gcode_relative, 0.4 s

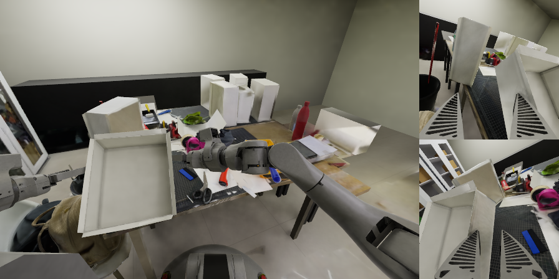R 303 153 194, 54 73 -43, 58 -69 -43, 44. L 235 500 186, 89 -27 -38, -15 -94 30, 112. Base. Camera -235 23 590, 87 1 -50, 1 -100 0

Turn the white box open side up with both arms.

T1 G91 G1 X43.5 Y9.9 Z-24.1 A-0.7 B-0.2 C-1.4 S44.4
T2 G91 G1 X43.0 Y10.5 Z-24.1 A0.4 B0.2 C1.5 S114.0
